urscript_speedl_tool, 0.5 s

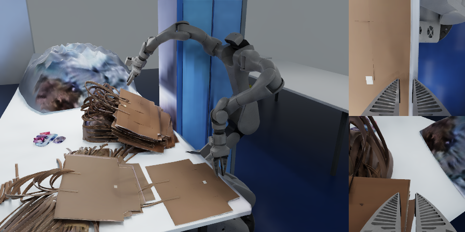R -350 559 2281, -49 81 33, -7 -41 91, 33. L 252 885 1485, 6 99 -10, 94 -2 35, 29. Camera 920, 0 34 94, 100 0 0

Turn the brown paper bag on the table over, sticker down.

speedl(in_tool([0.000, 0.000, 0.000, 0.00, 0.00, 0.00]), a=5) # right
rq_move(181) # right
speedl(in_tool([-0.004, -0.133, -0.035, 0.10, 0.02, 0.00]), a=5) # left
rq_move(191) # left
